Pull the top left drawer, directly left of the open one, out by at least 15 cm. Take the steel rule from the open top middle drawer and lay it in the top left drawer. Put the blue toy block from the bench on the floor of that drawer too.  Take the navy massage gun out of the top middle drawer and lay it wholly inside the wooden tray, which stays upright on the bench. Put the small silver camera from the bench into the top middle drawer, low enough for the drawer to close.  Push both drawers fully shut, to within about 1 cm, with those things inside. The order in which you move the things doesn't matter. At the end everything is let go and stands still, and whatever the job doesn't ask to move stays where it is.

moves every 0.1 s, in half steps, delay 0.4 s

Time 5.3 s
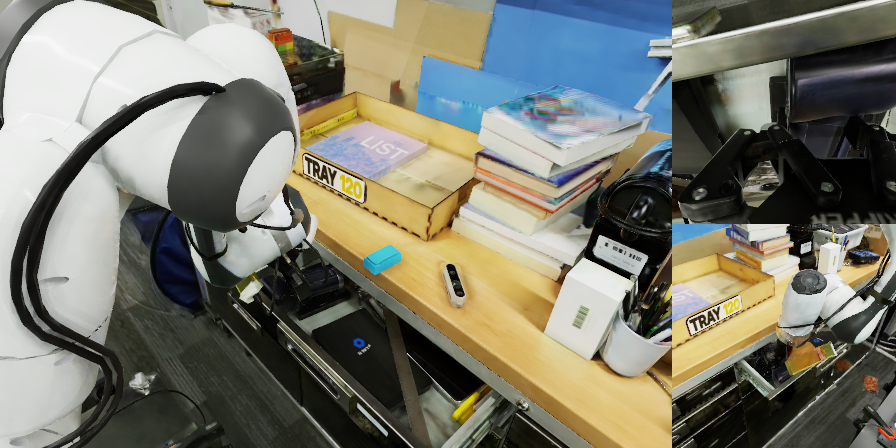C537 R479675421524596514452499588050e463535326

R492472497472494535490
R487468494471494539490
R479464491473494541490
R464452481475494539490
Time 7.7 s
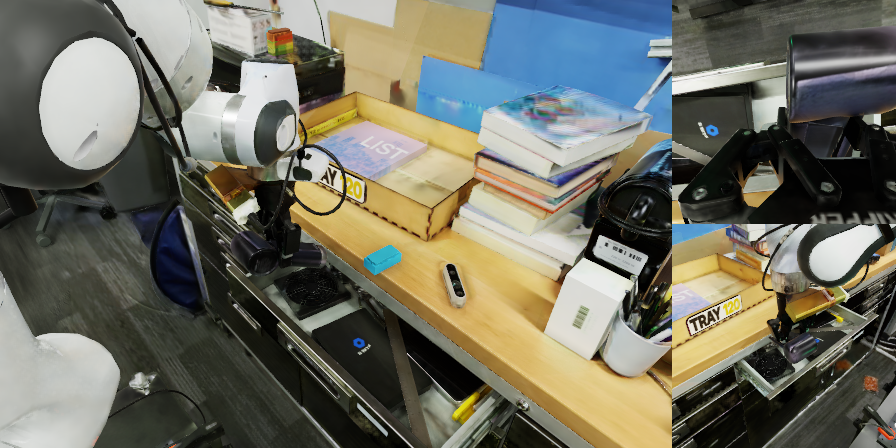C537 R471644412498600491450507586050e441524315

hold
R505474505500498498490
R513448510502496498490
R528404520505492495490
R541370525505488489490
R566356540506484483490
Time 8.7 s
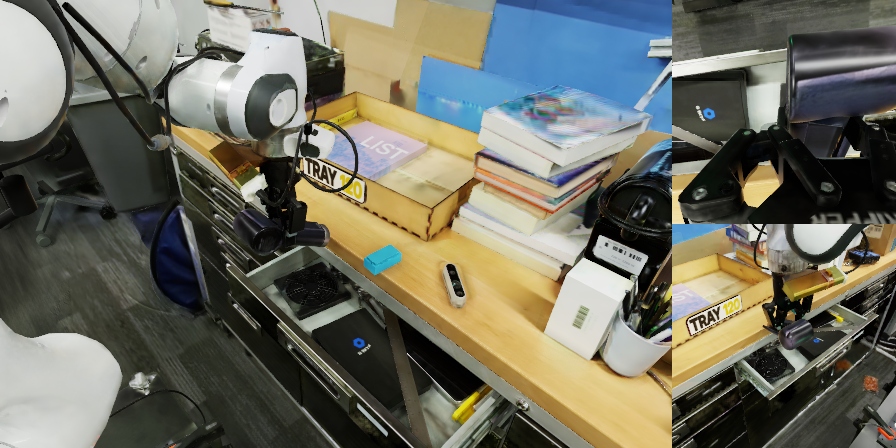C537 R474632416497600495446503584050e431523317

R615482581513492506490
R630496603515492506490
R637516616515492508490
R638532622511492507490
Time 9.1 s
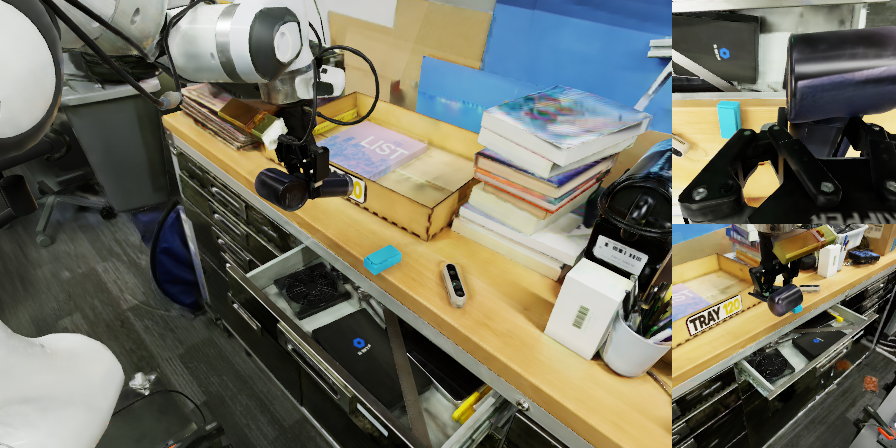C537 R486614424511599498438509578050e433523317

R640538626509492505490
R639536628510490503490
R639540628510488501490e592634622
R642544626508486499490e568646635
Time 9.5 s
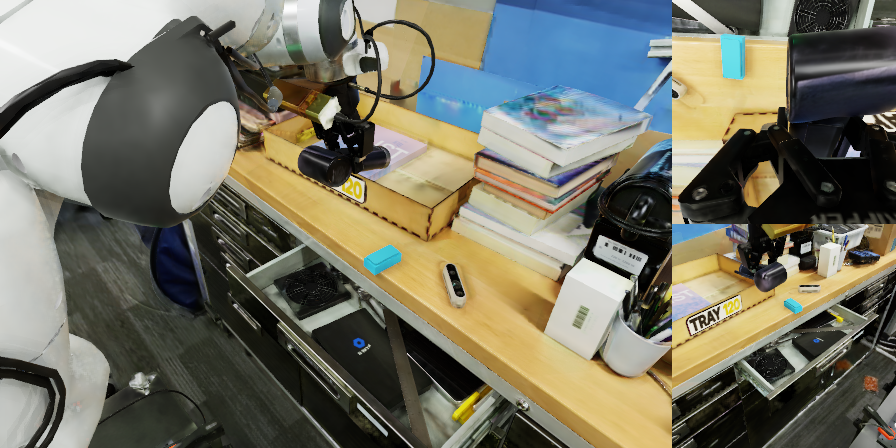C537 R502608433514599505434506575050e455528316

R625568612506488499490
R607590600502490498490
R571626575500494500490
R546650554
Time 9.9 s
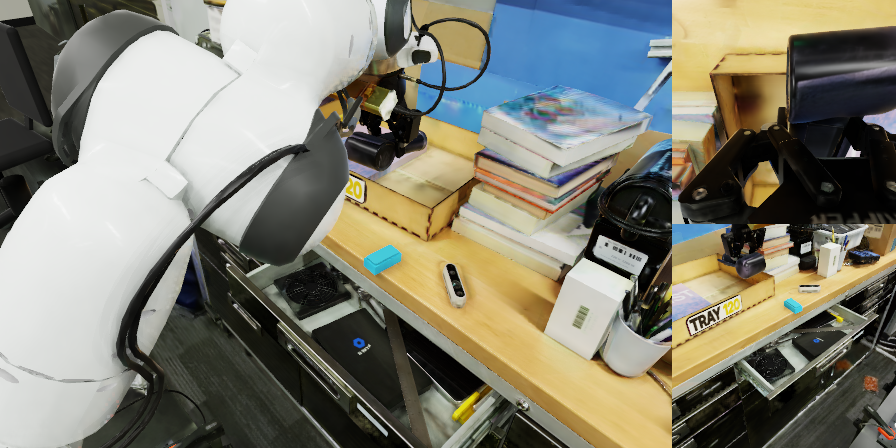C537 R526608450514598513429501571050e473543329

R524654535
R513646528
R507618523
R502598520499498494490
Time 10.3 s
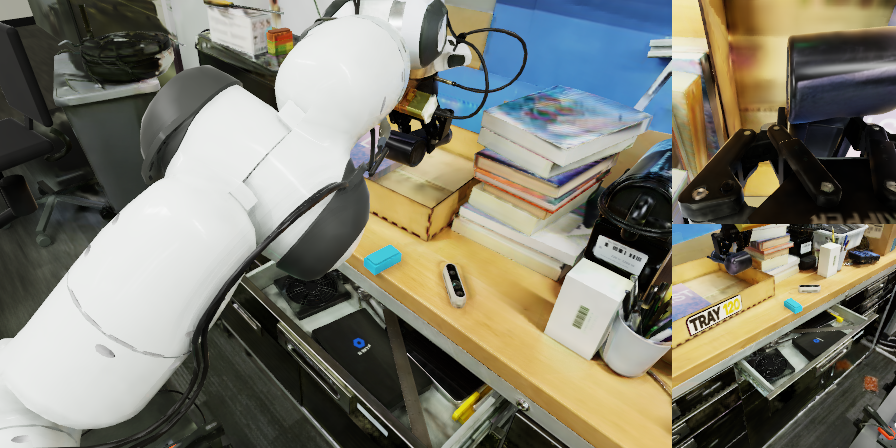C537 R540614461514597517426499567050e479558341

R496584516499498494490
R492576513499498494490
R493568511499498494490
R493560509497500494490
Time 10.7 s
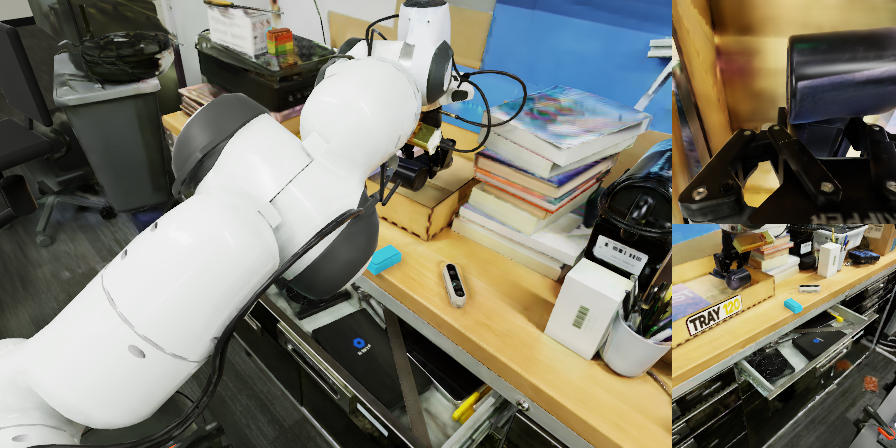C537 R543628463512598517426497567050e482565344

R493556509497500494522
R493552509497500494522
R493552509499500494522
R491554507497500496515
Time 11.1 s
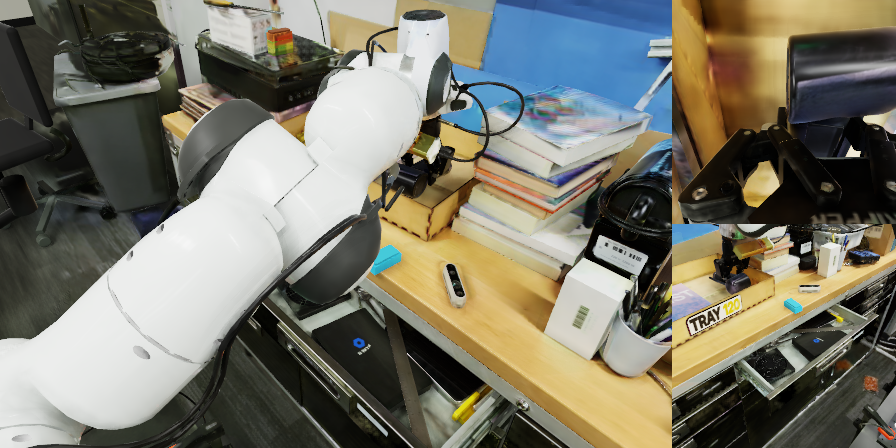C537 R543633464512598518425497567050e483566344

R489554505496502498507
R490548503
R496532503
R500514500
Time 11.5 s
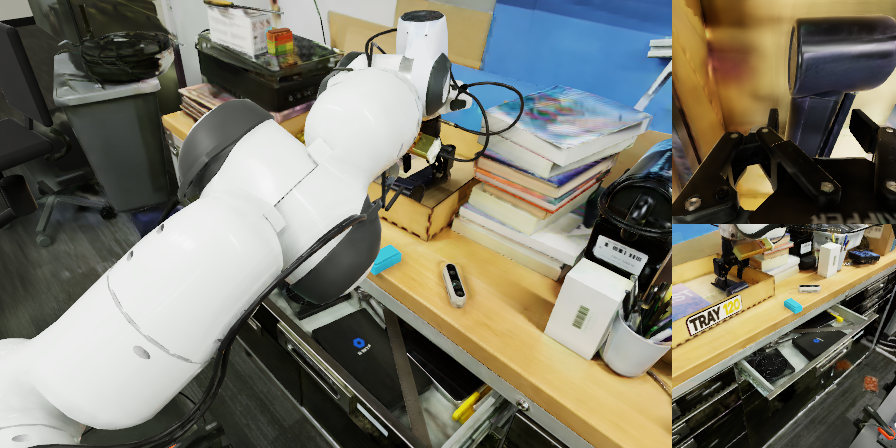C537 R544633465514597518425498566069e483567344

hold
R502492498
R502492498
R502492498
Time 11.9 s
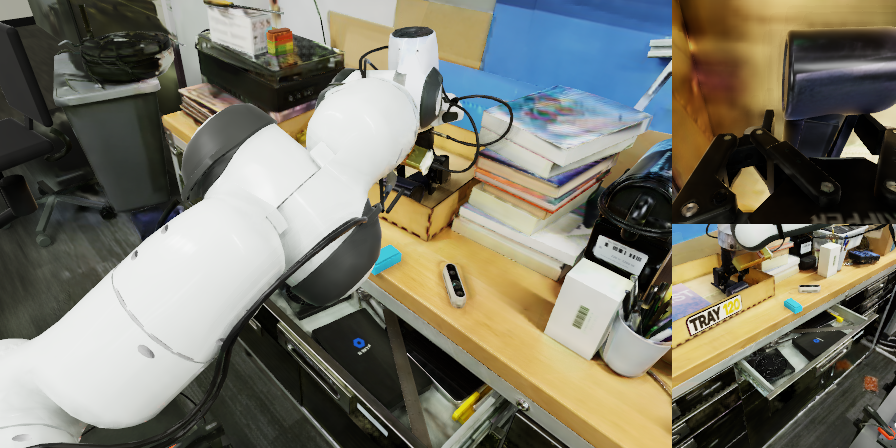C537 R542640466515598517425500566072e483568345

R502492498
R500492498
R500494498
R498496498
R498498498
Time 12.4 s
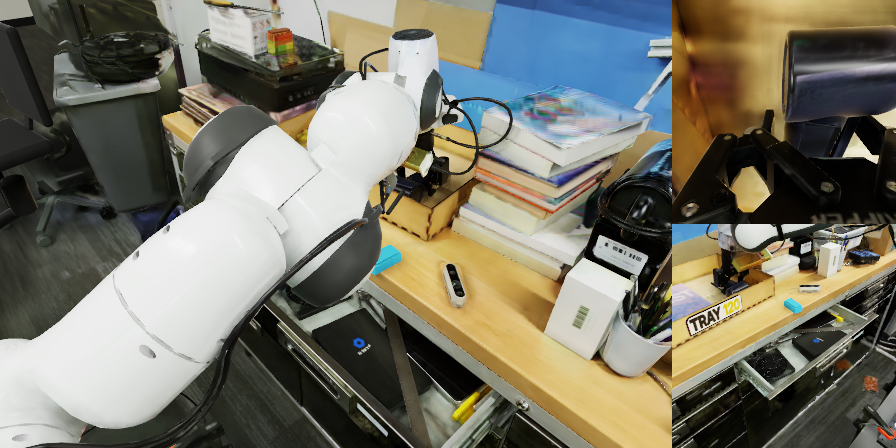C537 R542641466515598517426500567072e483568345

R496500498
R496500498
R496500498
R496500498
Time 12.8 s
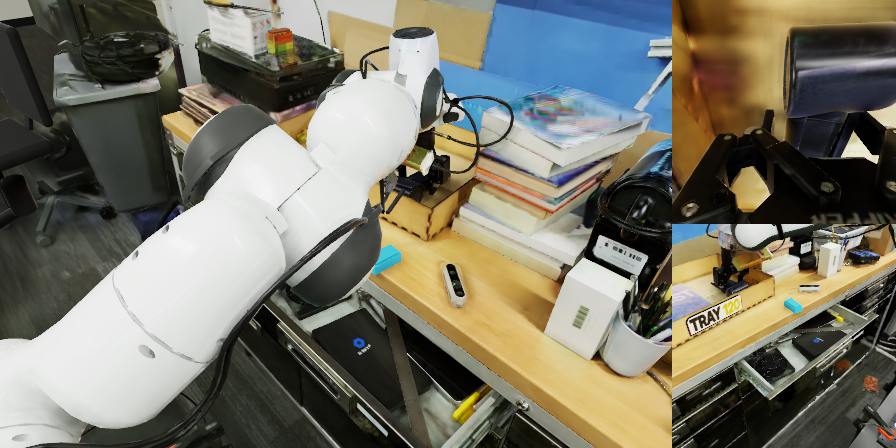C537 R543640466515597517426500567072e483568345

R496500498
R496500498
R496500498
R499500496
R499500496
hold
R498472498
R498442500
R492394499499492496500
R486358496497486494500
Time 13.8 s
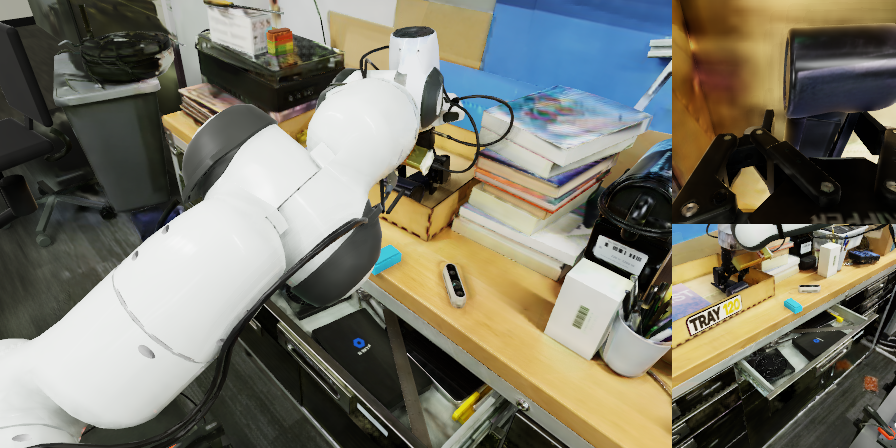C537 R543639466515597517426500567072e483568345

R463364489492466481500
R443384485488448470500
R422428476483432460500
R414466461478422453500
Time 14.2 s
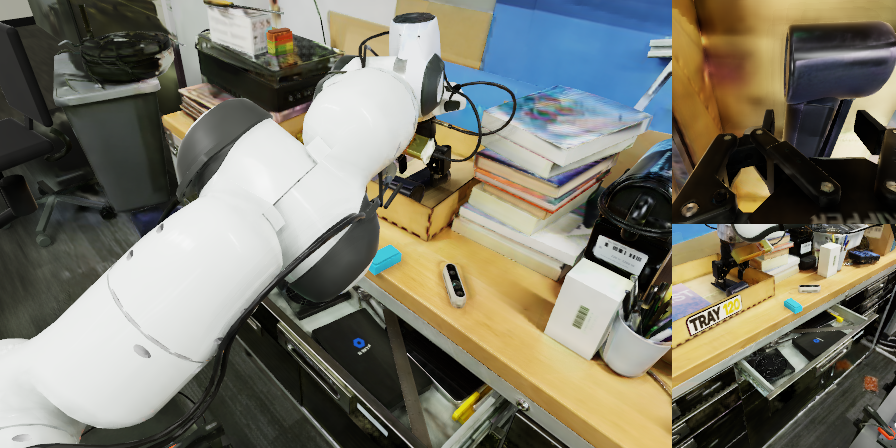C537 R542631465515597516425501567072e482565344

R413490455478416447500
R415504451479414443500e432388413
R416508447479412443500e420392416
R414506445479412441500
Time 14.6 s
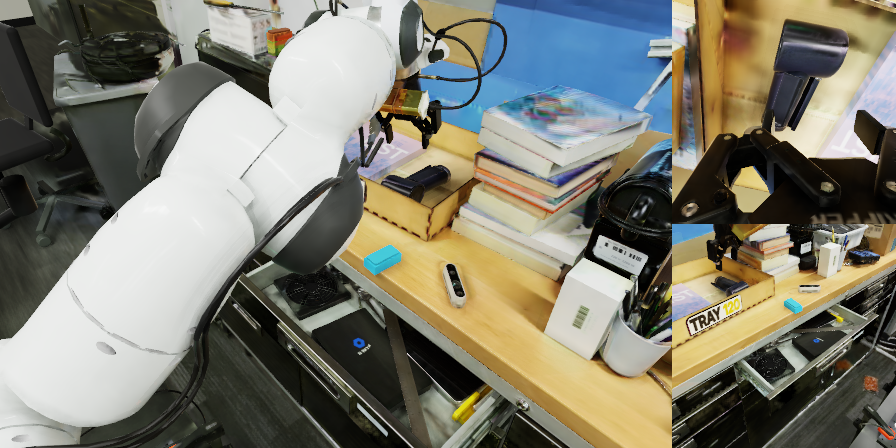C537 R535614465521596517415510551072e477556342

R410498445479410441500
R410494445481410441500
R406494448481410441500
R403494452481412439500
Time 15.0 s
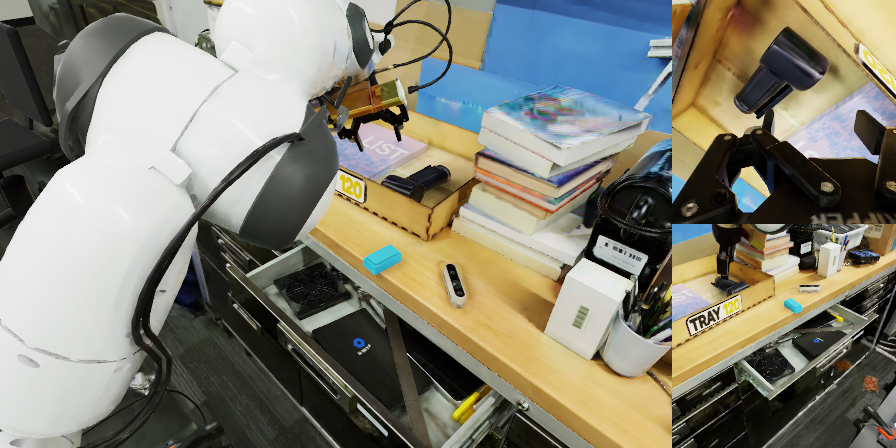C537 R519612461538590520407537506072e469541331

R394498459483412440500
R388500464483410440500
R372512474485410440500
R359520483489410440500
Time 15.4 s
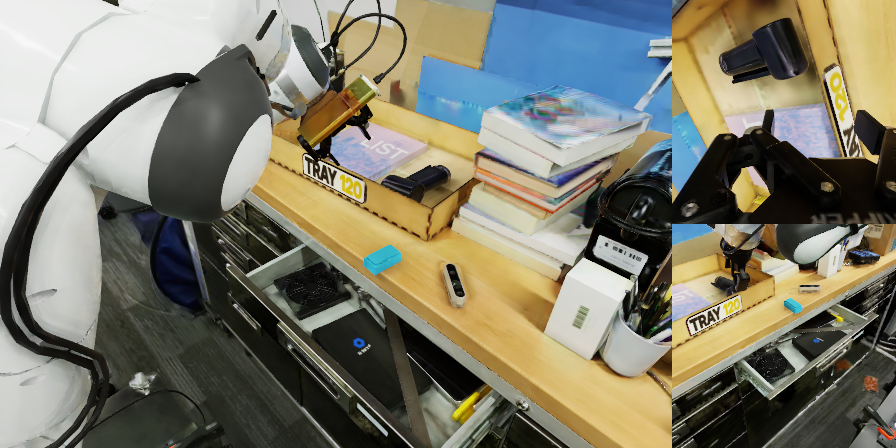C537 R507613457547583530423555469072e459531323

R346542503494420451500
R338562521501432462500
R343582547510454481500
R346596572518470498500
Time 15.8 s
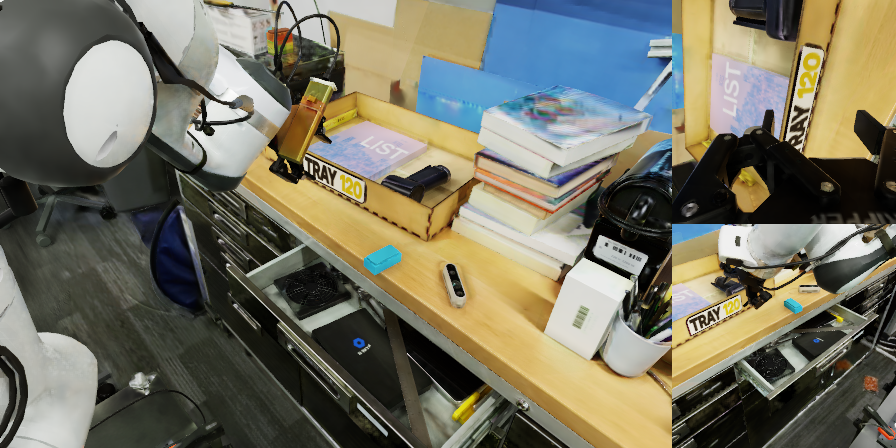C537 R488616452552571548467568435072e441524317

R355612595524490517500
R362630610529500530500e667612631
R371646619530510538500e646638655
R376656626529514540500
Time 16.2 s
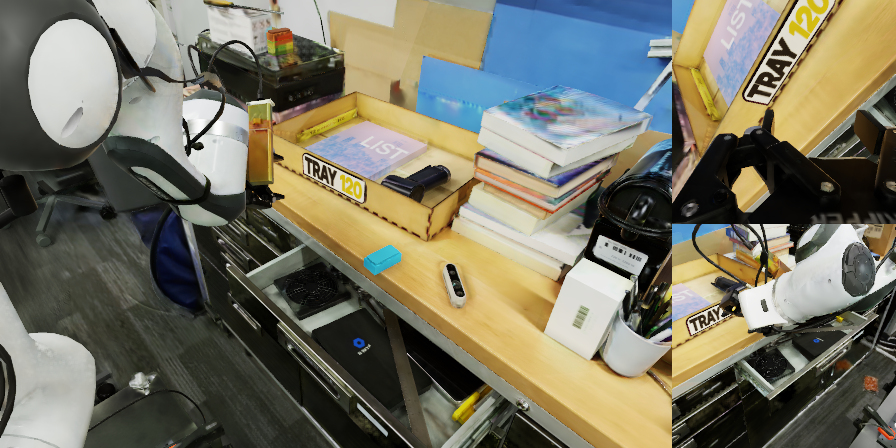C537 R469626452551559562506570428072e439524319

R380662626529516542500
R380664626527518540500
R382664625527518540500
R382664625528520538500
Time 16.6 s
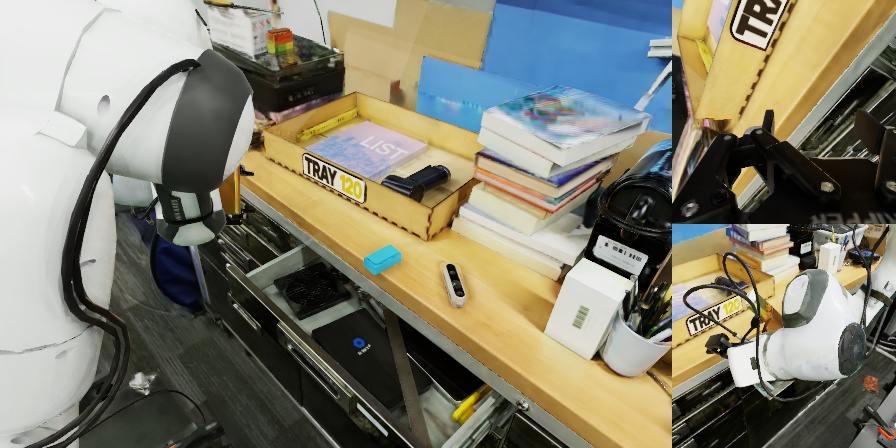C537 R452641462549553569501579438072e455535332

R389654617528520536500
R396646610526520531500e440672614
R416620591521516525500e439640585
R432596574516512520500
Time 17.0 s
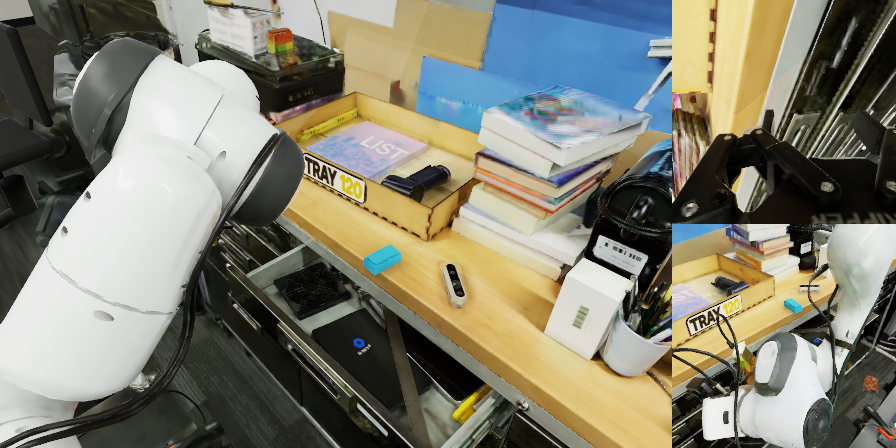C537 R438659474548551571485585449072e463553351

R455560555510506513500
R471536539507502509500
R482520528505500505500
R485514520505498505500
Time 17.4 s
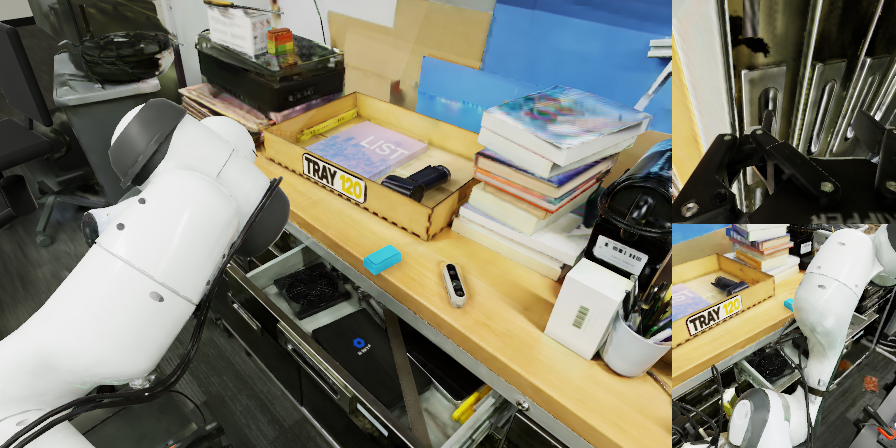C537 R424680487548549572467587463072e457575368

R482514516506496503500
R480516512
R483516508
R487510504
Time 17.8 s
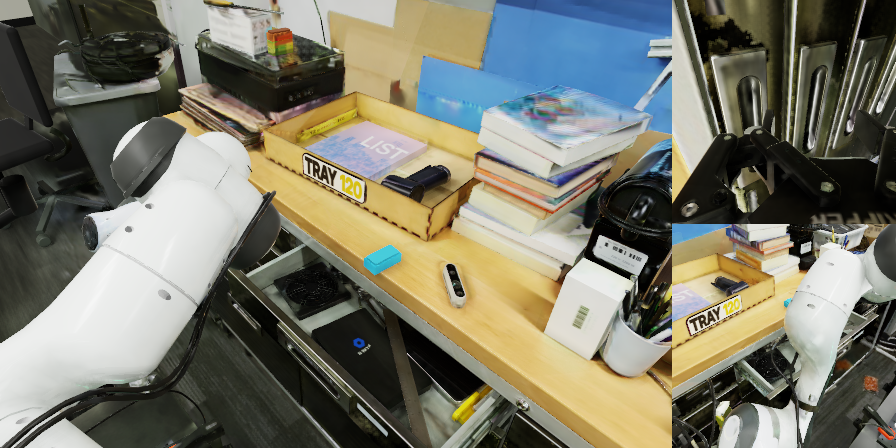C537 R422684491549550572463586466072e454582371

R494504503
hold
R504496500
R504496499
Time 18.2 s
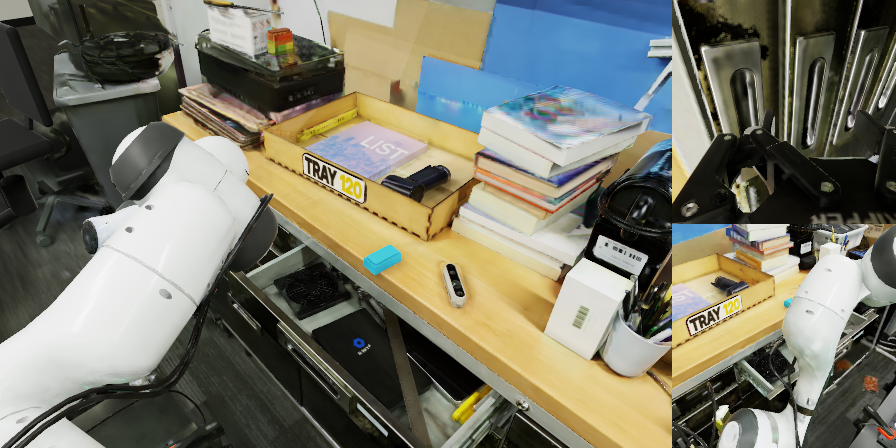C537 R420686493548548573463587468072e453584372

R502498496
R502498496
R502496496
R502496496
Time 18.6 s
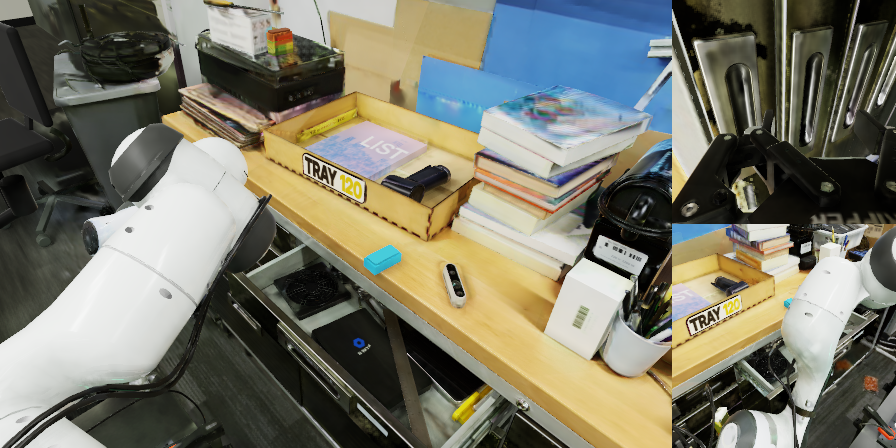C537 R419686493547548574462587468072e453585372

R502496496
R502496496
R500496496
R500496496
R499496496
R499496496
R499496496
R500496498
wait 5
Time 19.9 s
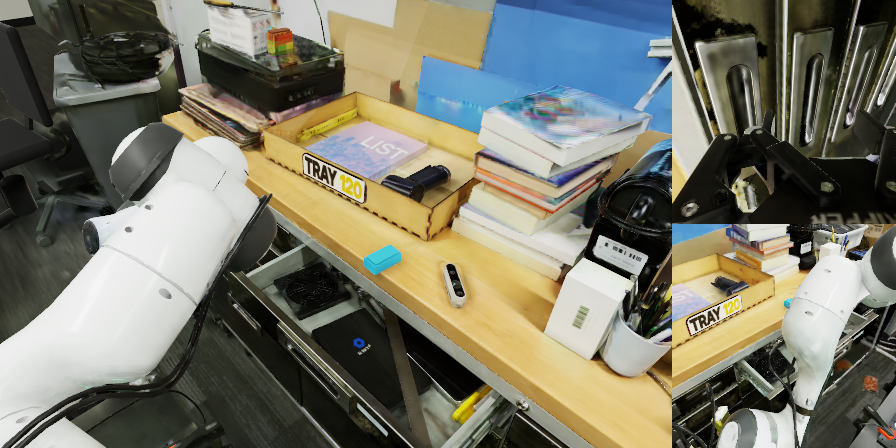C537 R419686493547548574462587467072e453584372

R513502512
R527502523
R538502535
R543500544
R541502543
R535504543
R529506540
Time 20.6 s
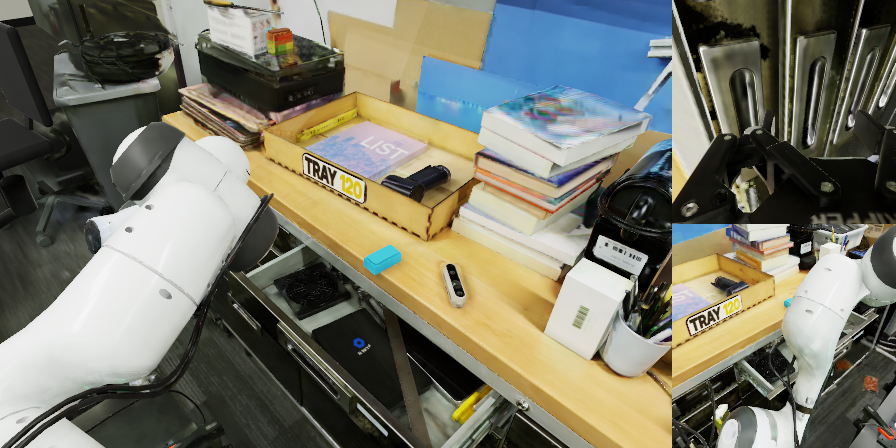C537 R420686493547548574462587467072e453584372

R525508539
R524512537
R524514535
R522522531
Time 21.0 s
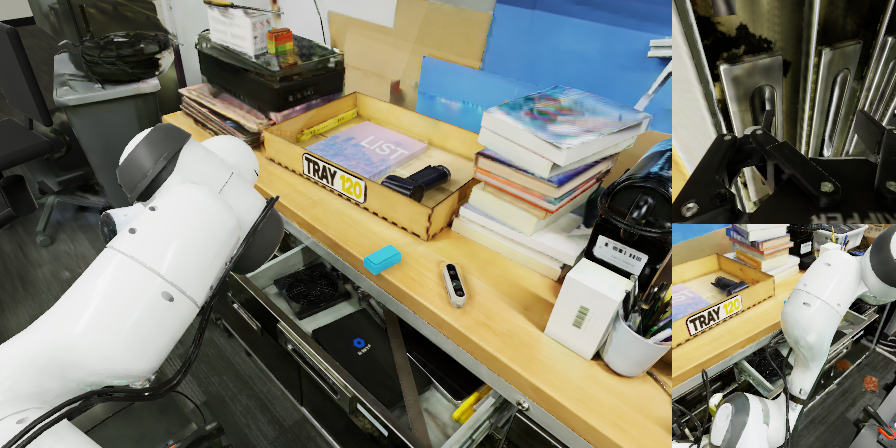C537 R427683498547548574461587469072e455584371

R523526527
R521532525
R519538523
R514540520
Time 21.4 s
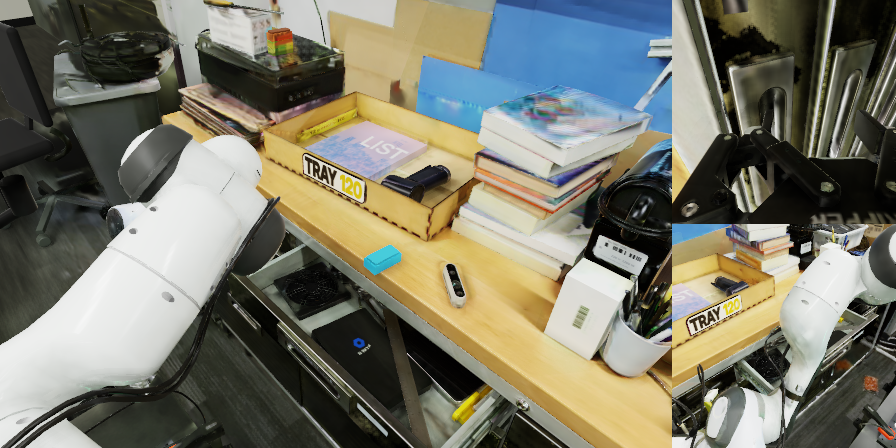C537 R428683500546549575461586468072e456585371

R504544517e478538515
R493548511e476536515
R483548506
R474550495
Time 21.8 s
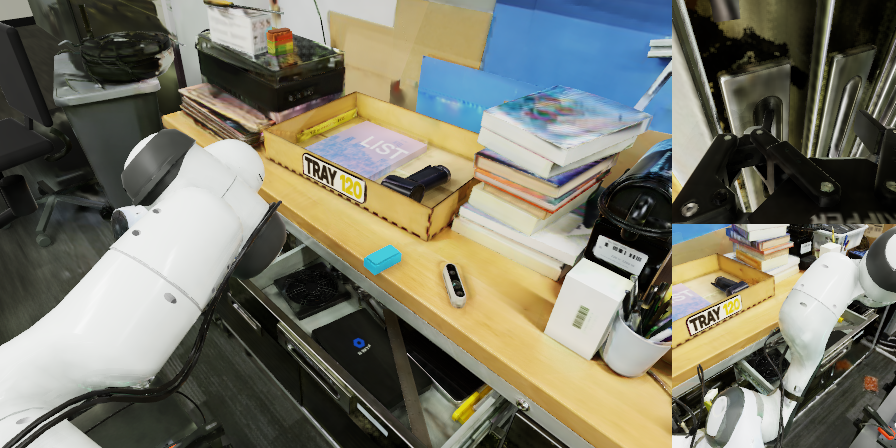C537 R431685501546548574461586468072e456586371

R463554485
R440554464500498504500
R416554445499496506500
R393554420499492508500
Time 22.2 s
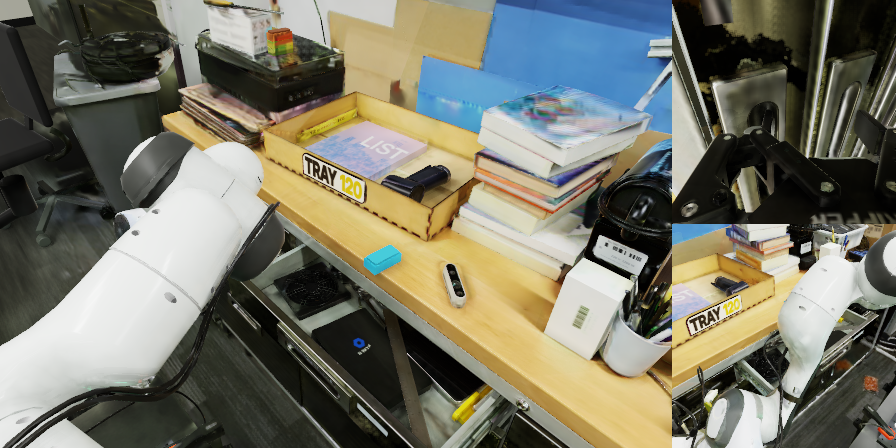C537 R431686501547547574463587468072e455587372

R375554402499488508500
R379536399501490506500e467472504
R396508409506492503500e466462502
R408490414510492501500
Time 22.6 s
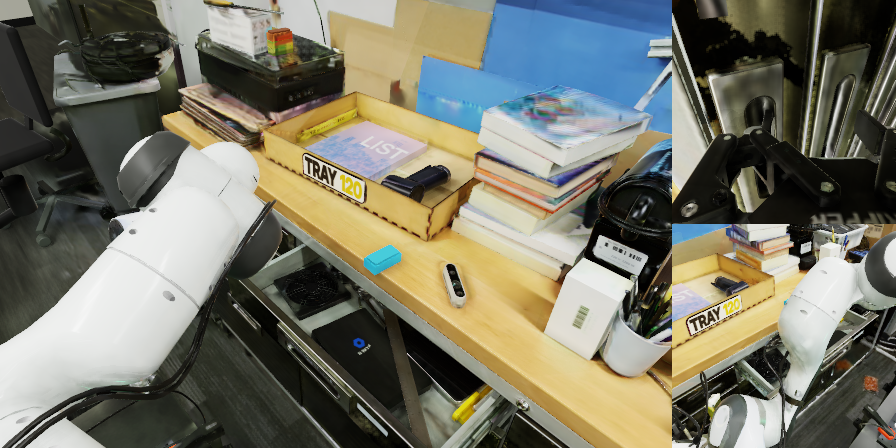C537 R429687500547545576464588470072e454587372

R411480417512492501500
R417480421512492499500
R420482426510492501500
R435482442510494499500
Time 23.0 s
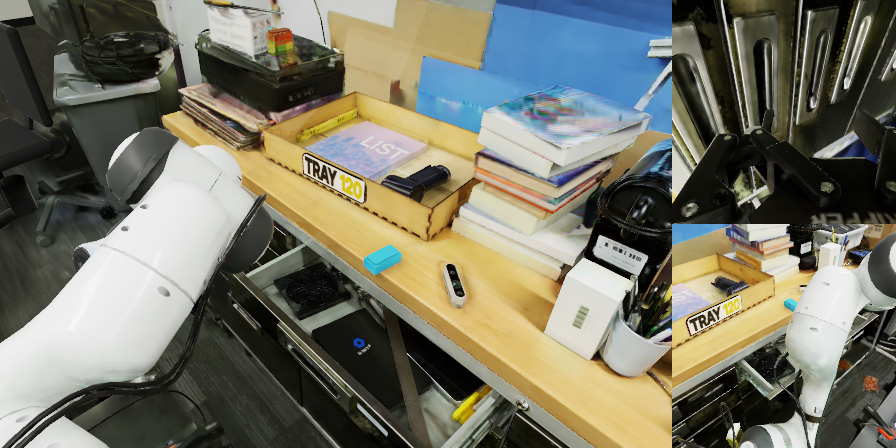C537 R408696484538550578461585464072e451585373

R449482455510496499500e462472501
R471482476508500499500e468476500
R485482492508500499500
R496484501506502499500
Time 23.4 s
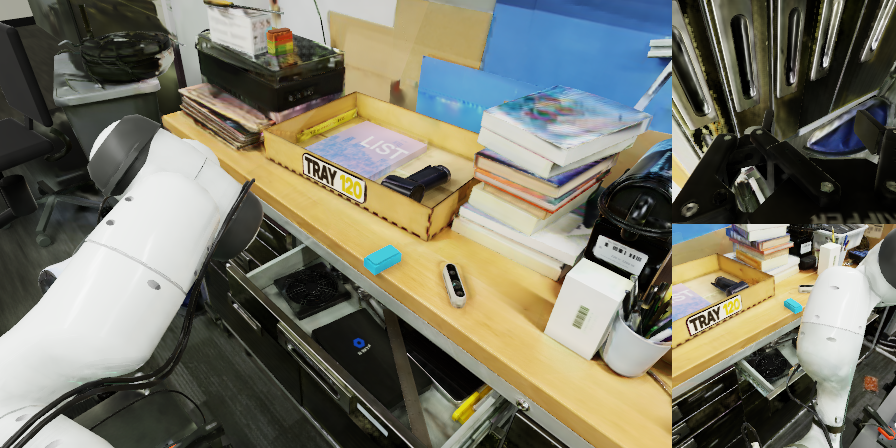C537 R395695472533549581462585464072e447581373

R501486504506504497500
R501490504506504499500
R500492504506504499500
R498492504
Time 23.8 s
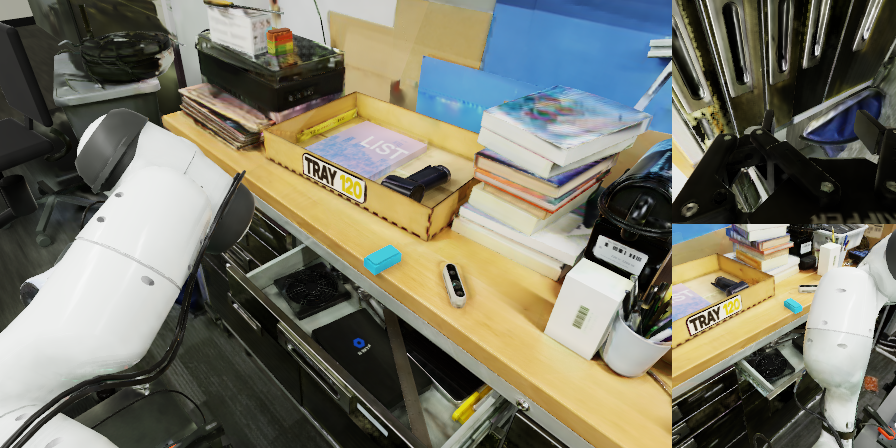C537 R390695467530548582462585464072e445579373

R498494502
R498496502
hold
hold
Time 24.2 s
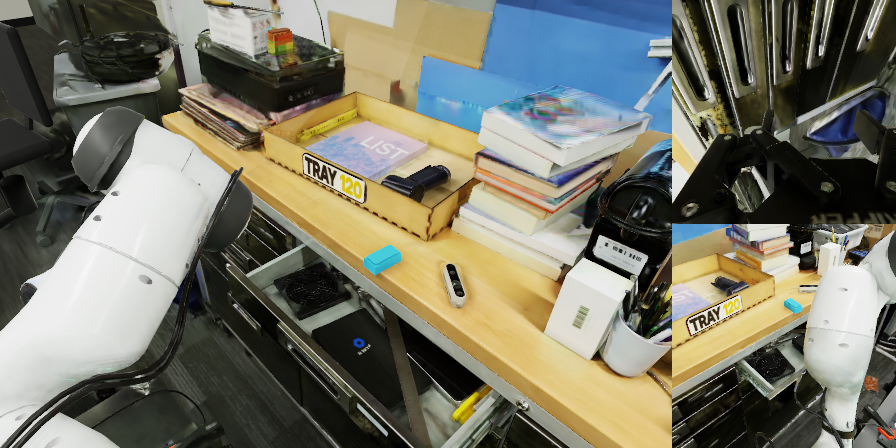C537 R390694468531547583462586466072e444578373

R504504500
R502504500
hold
hold
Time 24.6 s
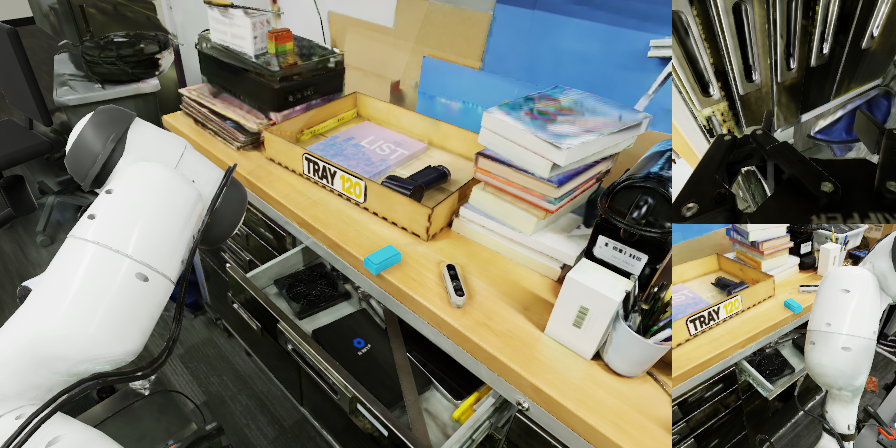C537 R389693468532545584462587468072e443578373

hold
hold
R516496516498502500500
R533490530496504498500
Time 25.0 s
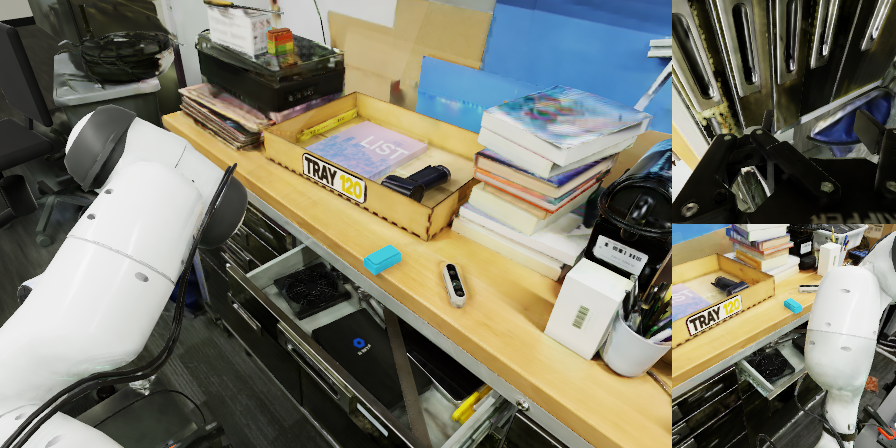C537 R390693468532545583462587468072e443578373

R562482556495508495500
R586476575491510495500
R602472589489510493500
R611470596487510494500
R609474596487510494500
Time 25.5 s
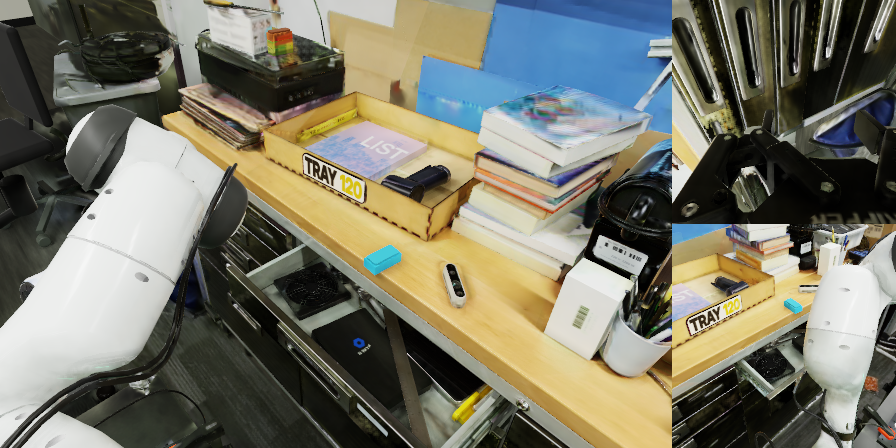C537 R392692470534545583461587469072e443577373

R604478591487510494500e512510499
R585488579489506495500e506514503
R568496567491502495500
R553506557493498495500
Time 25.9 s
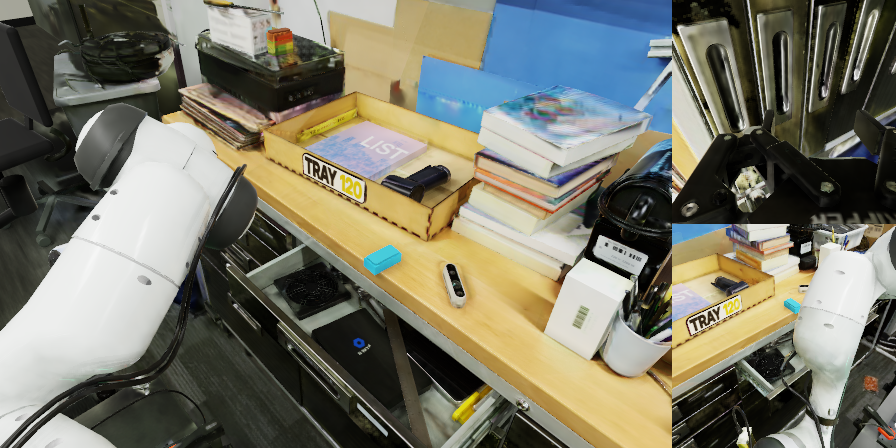C537 R405687481541545579461587471072e446577372

R546514550492498497500
R537524541492496497500
R530530534492496499500
R527538529492496499500
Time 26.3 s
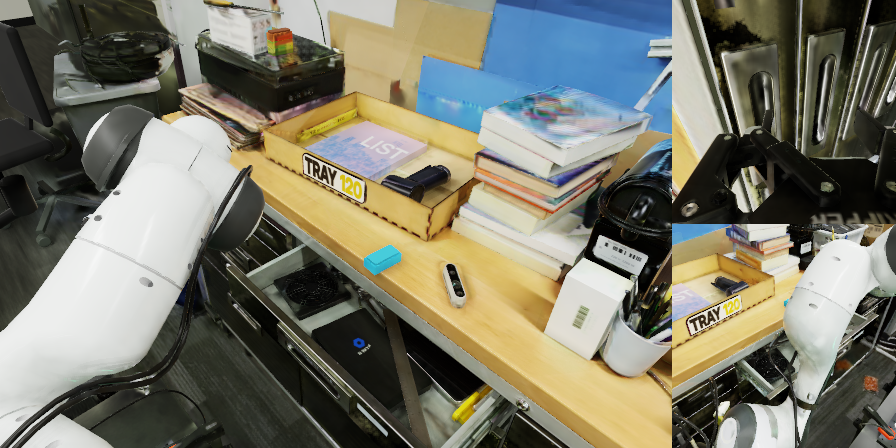C537 R421681494548547574461587471072e448577371

R529538530492496499500
R535538530492496497500
R537536531492498497500
R531534524494498497500
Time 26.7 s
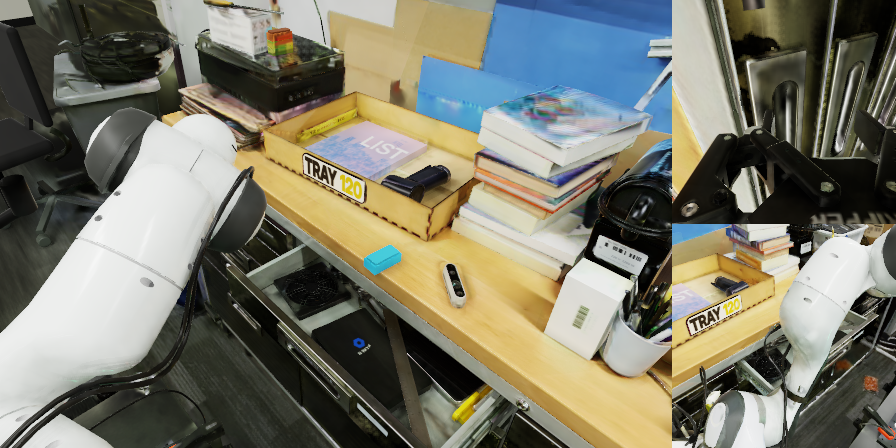C537 R426680499548546574461587471072e449578372

R534532522494498497500
R536528520494498497500
R538528521495498495500
R538526519495500495500
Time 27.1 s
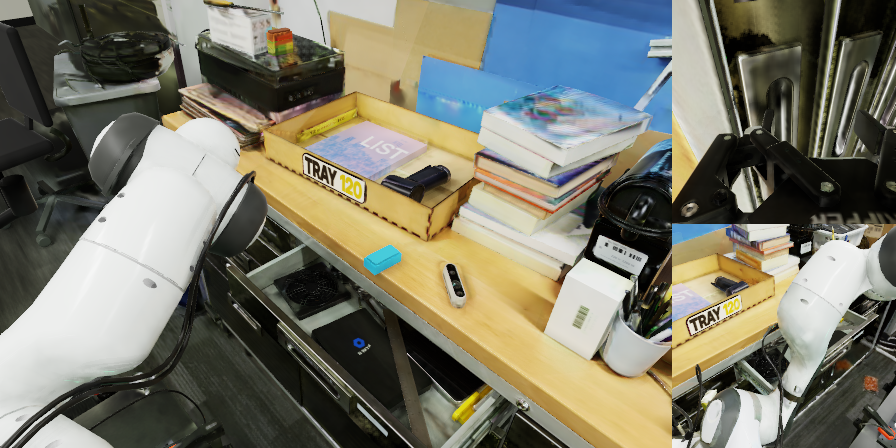C537 R427681501547548574461587469072e449580372

R538526519495500495500
R538526519495500495500
R538524519495500495500
R538524517497500496500
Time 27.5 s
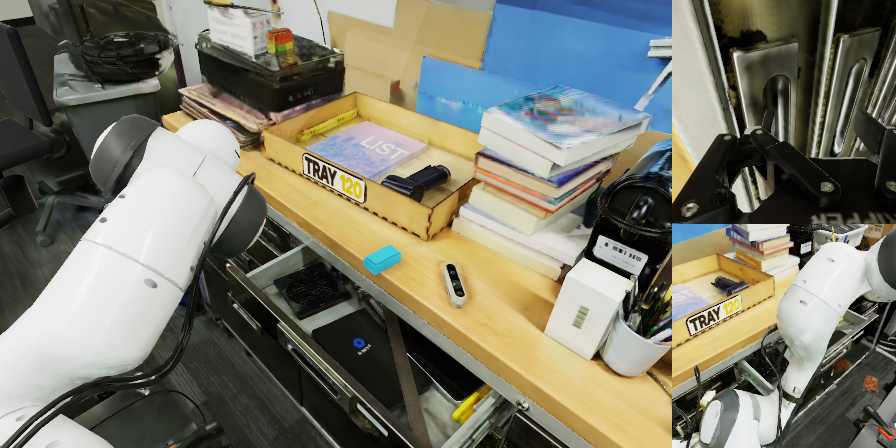C537 R427681501546548574460586469072e449580372

R538520517
R536516517
R532508516
R526502515
R517496512
R509492509
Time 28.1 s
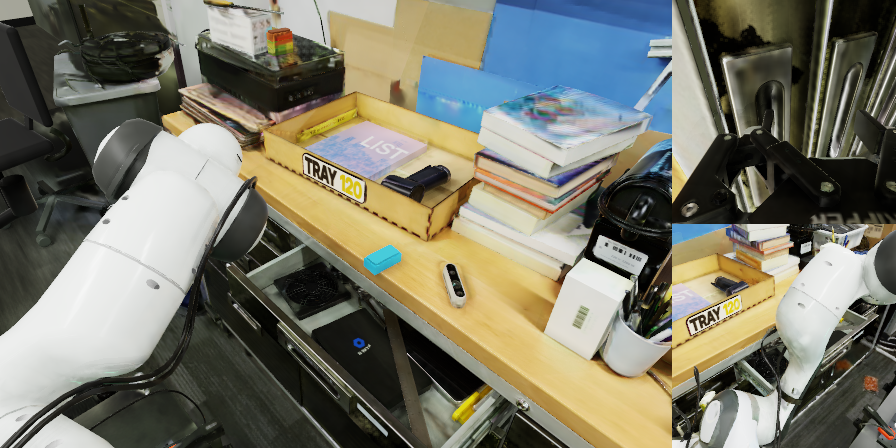C537 R428684502546549574460586468072e449582373

R505490509
R503490506
R503488506
R505496509
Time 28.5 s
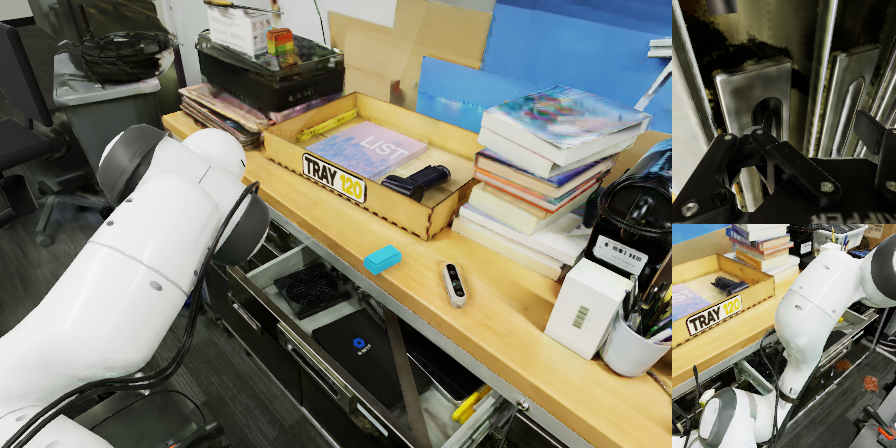C537 R431686503547549573461586467072e450584373

R505504509
R507512509
R507520511
R509528511
R509534509
R511538509
R511546509
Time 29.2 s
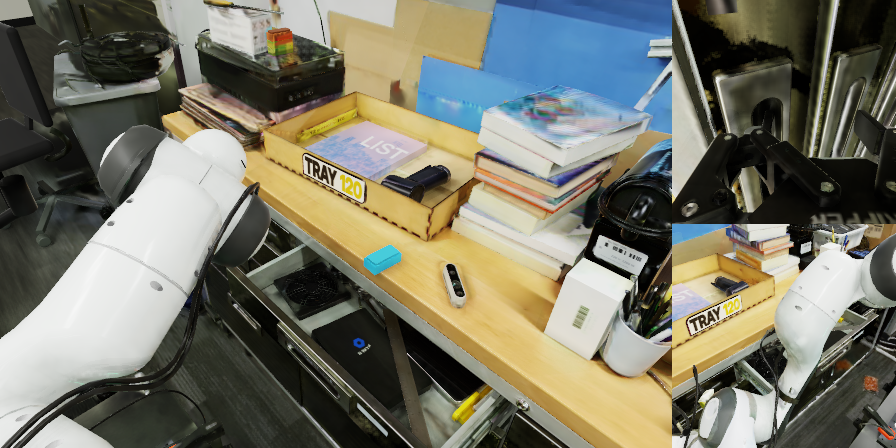C537 R431686503547549573462586467072e450584373

R511544509
R511544509
R511544509
R511544509
